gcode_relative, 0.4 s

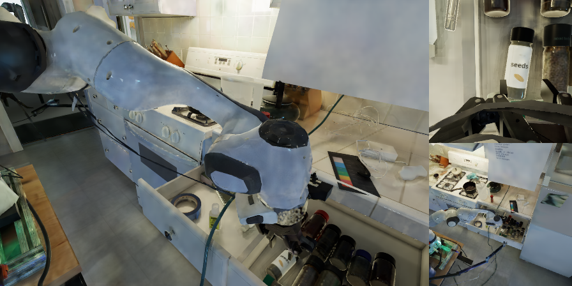R 480 -659 105, 24 -5 -97, 2 -100 6, 44. Camera 128 -758 565, 64 60 -48, 70 -72 2

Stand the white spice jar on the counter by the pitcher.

G91 G1 X-2.2 Y-2.3 Z-1.0 A0.0 B-0.3 C-0.2 S44.0
